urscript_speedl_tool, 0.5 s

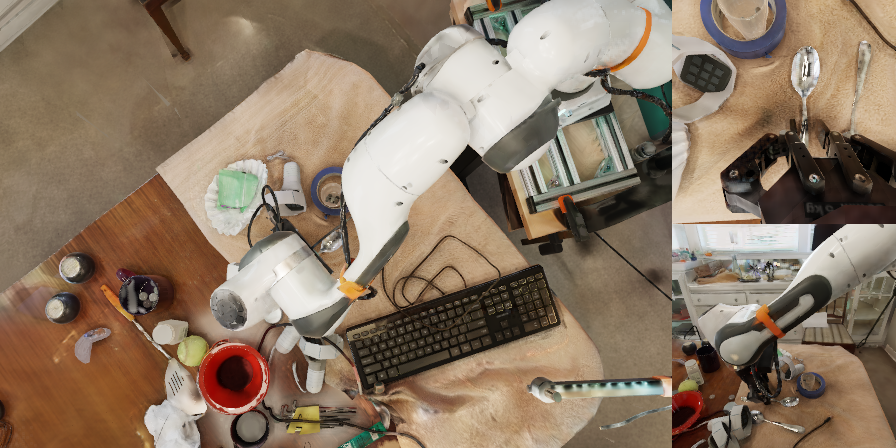R -63 1123 42, 28 93 24, 65 0 -76, 30. Camera 1152, 0 99 11, 100 0 0

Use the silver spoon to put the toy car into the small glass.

speedl(in_tool([0.001, 0.000, 0.000, 0.00, 0.00, 0.00]), a=5)
rq_move(169)
